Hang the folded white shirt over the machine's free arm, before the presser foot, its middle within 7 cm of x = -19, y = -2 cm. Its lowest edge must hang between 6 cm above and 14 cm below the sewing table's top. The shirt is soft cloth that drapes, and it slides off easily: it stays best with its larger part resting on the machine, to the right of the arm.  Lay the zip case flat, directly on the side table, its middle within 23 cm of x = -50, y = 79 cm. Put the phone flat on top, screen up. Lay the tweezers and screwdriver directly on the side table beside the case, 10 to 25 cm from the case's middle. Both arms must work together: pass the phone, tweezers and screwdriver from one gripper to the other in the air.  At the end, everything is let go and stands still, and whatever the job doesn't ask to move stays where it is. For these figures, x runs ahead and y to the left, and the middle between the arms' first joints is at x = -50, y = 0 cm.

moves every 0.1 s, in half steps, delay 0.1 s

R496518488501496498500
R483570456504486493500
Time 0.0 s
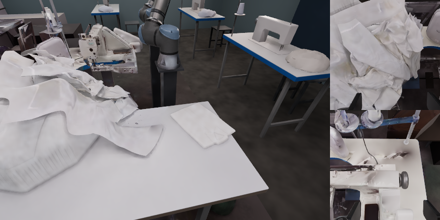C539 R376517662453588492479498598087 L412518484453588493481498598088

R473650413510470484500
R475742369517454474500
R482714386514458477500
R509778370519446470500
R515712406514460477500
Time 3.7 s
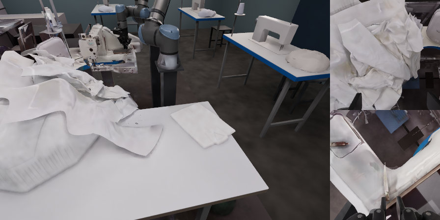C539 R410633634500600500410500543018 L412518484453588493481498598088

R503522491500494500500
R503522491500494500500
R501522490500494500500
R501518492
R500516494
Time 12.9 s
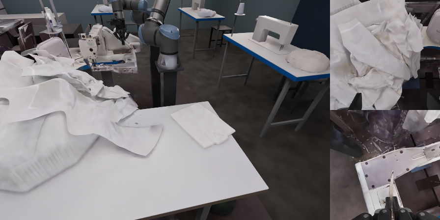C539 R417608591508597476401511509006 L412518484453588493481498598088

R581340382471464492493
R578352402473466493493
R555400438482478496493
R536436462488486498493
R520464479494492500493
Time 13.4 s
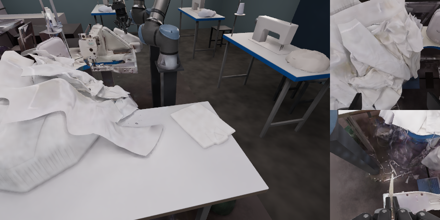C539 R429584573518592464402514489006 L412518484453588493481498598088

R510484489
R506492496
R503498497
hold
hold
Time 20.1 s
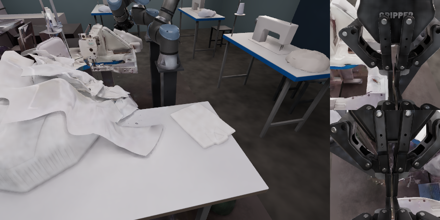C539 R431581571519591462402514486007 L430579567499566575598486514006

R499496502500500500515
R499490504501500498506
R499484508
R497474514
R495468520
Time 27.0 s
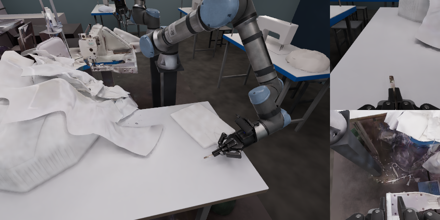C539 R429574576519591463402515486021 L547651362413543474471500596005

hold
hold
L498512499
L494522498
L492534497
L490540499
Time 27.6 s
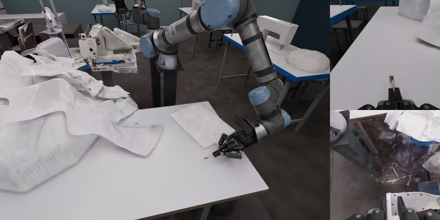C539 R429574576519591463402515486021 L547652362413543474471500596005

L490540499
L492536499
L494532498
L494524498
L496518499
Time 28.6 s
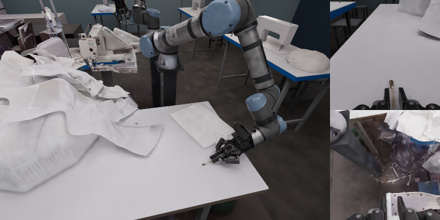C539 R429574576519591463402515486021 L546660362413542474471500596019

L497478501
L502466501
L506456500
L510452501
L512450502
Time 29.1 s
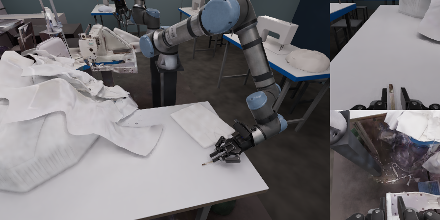C539 R429574576519591463402515486021 L546657362413542474471500596022

L516448503
L513452505
L511462504
L508474503
L506484502
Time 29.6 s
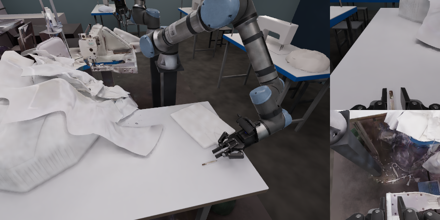C539 R429574576519591463402515486021 L548650362413542474471500596022

L504490501
L502492501
L502494501
hold
hold
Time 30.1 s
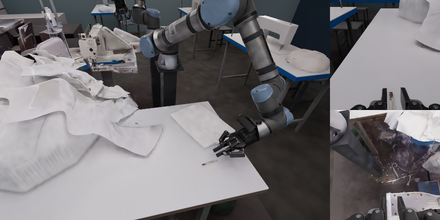C539 R429574576519591463402515486021 L549649362413542474471500596022

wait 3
R498506499499498502500
R492524504502490507500
R487552508504480512500
R478586516508468520500
R470618526510456527500
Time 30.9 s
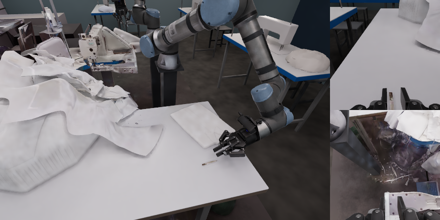C539 R428576576518591464402512482021 L549648362413542474471500596022

R464646538512444532500
R461666552516434535500
R460678569519426536500
R459682583524420536500
R461680596527416532500
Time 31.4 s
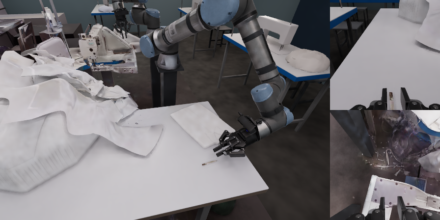C539 R423598582512596474411499455021 L549649362413542474471500596022

R464672604528414531500
R469656610527416526500
R475638610526422522500
R480616603524430517500
R485592588521442513500
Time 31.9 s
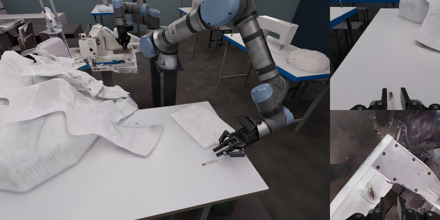C539 R417622597504600491439496421021 L549649362413542474471500596022

R490566566516458510500
R493542544511472506500
R497524527506484502500
R499512515504492501500
R499506508
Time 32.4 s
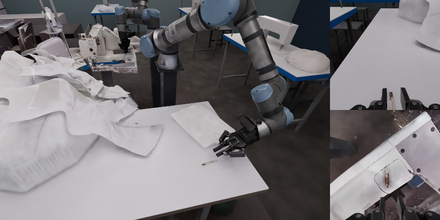C539 R416632606500600499457499410021 L549649362413542474471500596022

R501504504
R499502504
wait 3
R505510498
R508520496
R511526493
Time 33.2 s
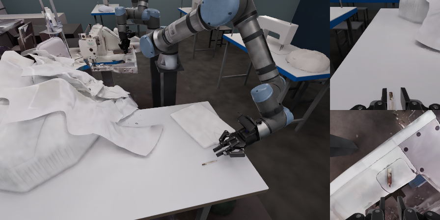C539 R416633607500600500458500409021 L549649362413542474471500596022

R513530494
R513530494
R513528494
R513526494
R510524495
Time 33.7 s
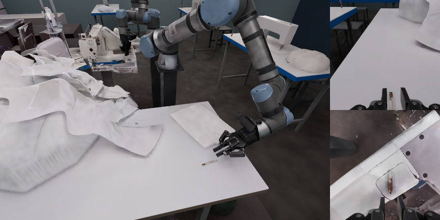C539 R417637606500600500458500409021 L549649362413542474471500596022

R508522494
R506520496
R505518498
R503516497
R503514499
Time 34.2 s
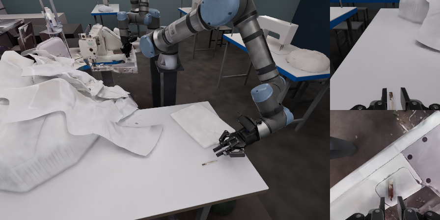C539 R419640605500600500458500409021 L549649362413542474471500596022

R501514498
R501512498
R501510498
R501510498
R501510498
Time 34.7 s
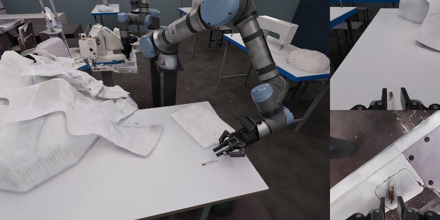C539 R419642605500600500458500409021 L549649362413542474471500596022

R501508498
R501508498
R501508498
R501506498
R501506498
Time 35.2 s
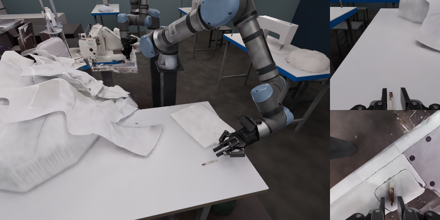C539 R419644605500600500458500409021 L549649362413542474471500596022

R501506498
R501506498
R501506498
R501506498
R501506498
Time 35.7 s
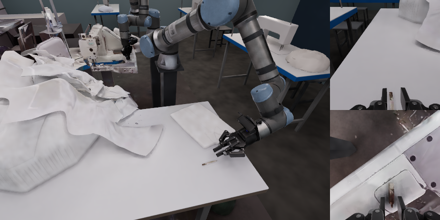C539 R419645605500600500458500409021 L549649362413542474471500596022

R501506498
R501504498
hold
hold
hold
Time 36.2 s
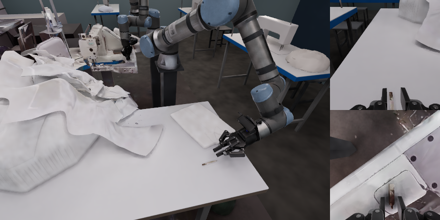C539 R419646605500600500458500409021 L549649362413542474471500596022

hold
R500502500
hold
hold
hold
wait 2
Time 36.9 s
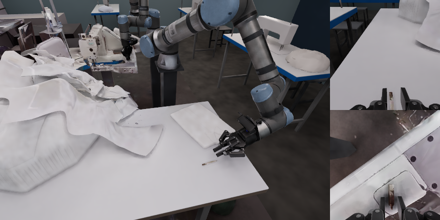C539 R419646605500600500458500409021 L549649362413542474471500596022

R500502500
hold
hold
R500500500
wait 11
R500500500500498500478
R500500500500498500478
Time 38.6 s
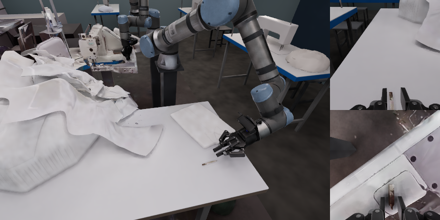C539 R419646605500600500458500409021 L549649362413542474471500596022

R500500500500498500478
hold
R500500500500500500492
R500500500500500500492
R500502500500500500492
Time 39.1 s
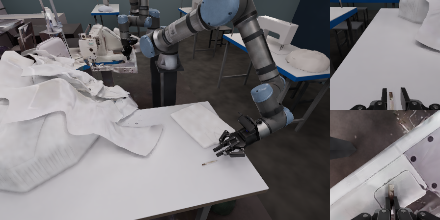C539 R419645605500600500458500409008 L549649362413542474471500596022

hold
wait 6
R500492500
R500484500
R506474502
R512466502
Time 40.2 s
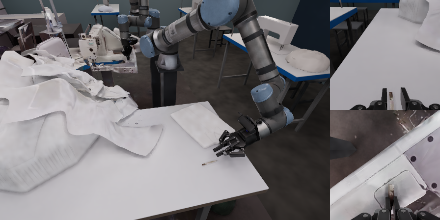C539 R419645605500600500458500409008 L549649362413542474471500596022

R516460503
R521458505
R523456506
R520466505
R514476503
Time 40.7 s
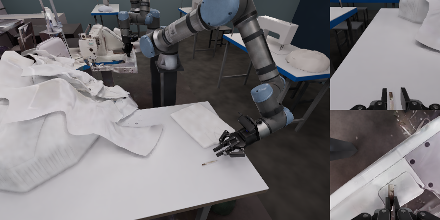C539 R421639606500600500458500409008 L549649362413542474471500596022

R508486503
R504492501
R502496501
hold
hold
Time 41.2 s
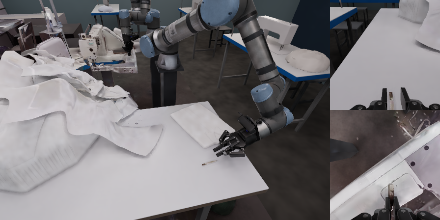C539 R422637606500600500458500409008 L549649362413542474471500596022

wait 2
R501498496498502499492
R501488484497510497492
R504472463491522495492
R505452441488536492492
R509430418483552488492
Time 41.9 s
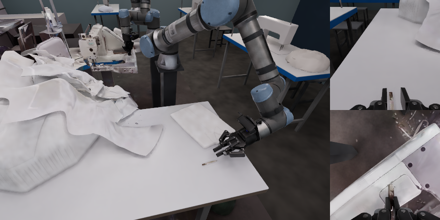C539 R423635604501600499455499411008 L549649362413542474471500596022

R513406401478564484492
R515384389475574479492
R517362383475580475492
R519344384474584470492
R520330391476586466492
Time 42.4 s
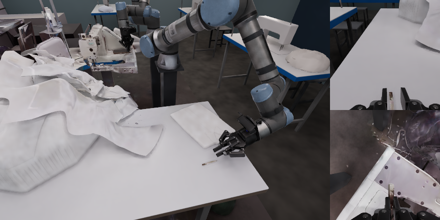C539 R425621590507599486428496431008 L549649362413542474471500596022

R523322402476584464492
R525322415479578463492
R524328430483572464492
R523344445486562468492
R519368458488550473492
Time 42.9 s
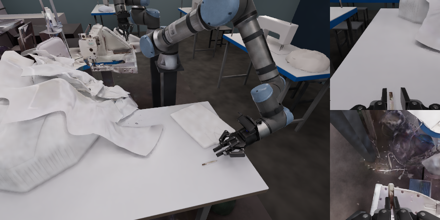C539 R428596575515594470406505467008 L549649362413542474471500596022

R513400473491536478492
R508436484494524485492
R505462491496514492492
R502480494498508495492
R499490496
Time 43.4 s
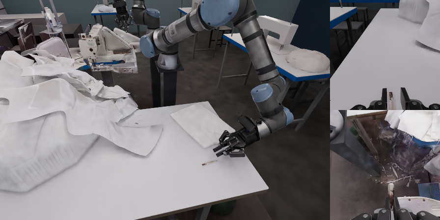C539 R431582571519591463402514485008 L549649362413542474471500596022

R499494497
R499496497
L490494499500502500500
L464480494500506500500
L419454489503514499500
